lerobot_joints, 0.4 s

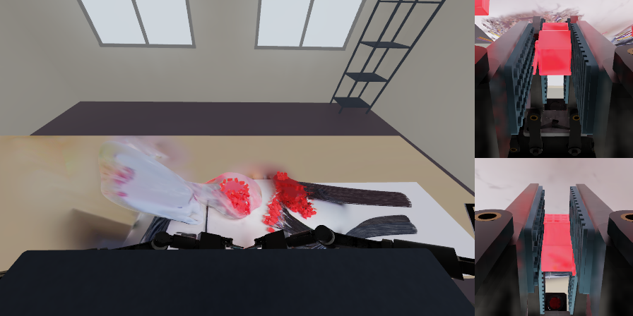R joints -60 41 -87 122 25 78, 292 -71 69, -1 73 -68, -100 -1 0, 13. L joints 62 56 -75 36 -25 121, 290 -29 83, -1 -86 -52, 100 0 -1, 18. Torso joints 404. Base. Camera 105 -2 893, 70 -2 -72, -1 -100 2
{"right_j1.pos": -59.6, "right_j2.pos": 40.6, "right_j3.pos": -87.2, "right_j4.pos": 122.4, "right_j5.pos": 24.7, "right_j6.pos": 78.3, "right_grip.pos": 15, "left_j1.pos": 61.6, "left_j2.pos": 55.9, "left_j3.pos": -75.3, "left_j4.pos": 35.8, "left_j5.pos": -25.3, "left_j6.pos": 121.4, "left_grip.pos": 21, "t1.pos": 403.9, "forward.pos": 0.0, "left.pos": 0.0, "turn_left.pos": 0.0}

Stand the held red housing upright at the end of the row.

{"right_j1.pos": -59.7, "right_j2.pos": 40.5, "right_j3.pos": -87.6, "right_j4.pos": 121.9, "right_j5.pos": 24.2, "right_j6.pos": 78.6, "right_grip.pos": 44, "left_j1.pos": 61.6, "left_j2.pos": 55.9, "left_j3.pos": -75.3, "left_j4.pos": 35.8, "left_j5.pos": -25.3, "left_j6.pos": 121.4, "left_grip.pos": 16, "t1.pos": 403.9, "forward.pos": 0.0, "left.pos": 0.0, "turn_left.pos": 0.0}
